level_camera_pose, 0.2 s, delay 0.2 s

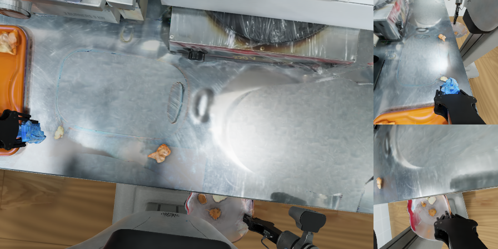R 212 869 -297, -47 87 15, 83 49 -26, 4. L -354 734 -32, 40 92 -7, -19 0 -98, 37. Camera 808, 4 100 -2, 100 -4 0
R553717176453587515583549474004 L412683242540592493481500402037

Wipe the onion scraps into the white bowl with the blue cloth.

R553717176453587515583549474000 L409684242540591493484500401000
